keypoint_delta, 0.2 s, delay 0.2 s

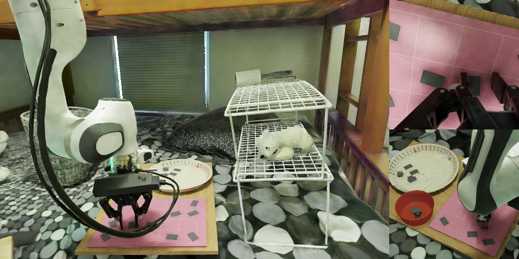R -196 452 616, -1 100 -1, -98 -1 -18, 36. Camera 488, -1 29 96, 100 4 0

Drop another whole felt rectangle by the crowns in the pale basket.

R504505512507499504499501500
